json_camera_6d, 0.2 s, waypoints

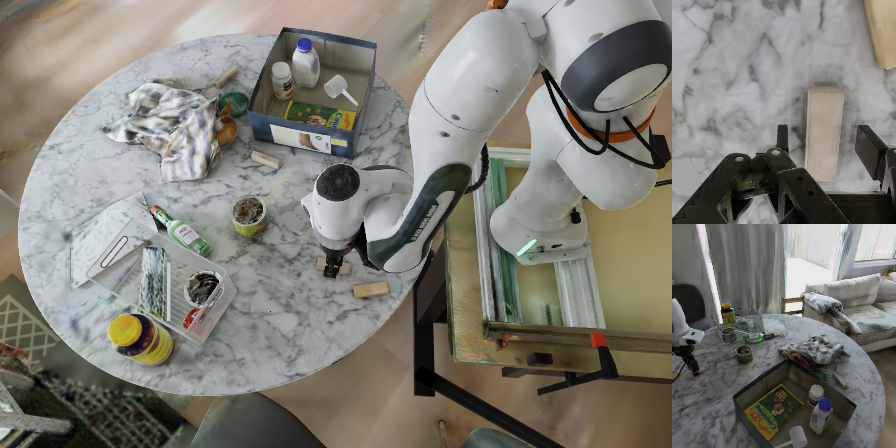R 2 86 1031, 0 45 90, -22 87 -44, 53. Camera 992, 0 -45 -89
{"arm": {"position": [0.002, 0.086, 1.031], "rotation": [0.977, 0.194, -0.094, -0.215, 0.874, -0.435], "gripper": 0.053}}

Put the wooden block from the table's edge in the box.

{"arm": {"position": [-0.005, 0.093, 1.041], "rotation": [0.977, 0.192, -0.093, -0.214, 0.875, -0.434], "gripper": 0.053}}
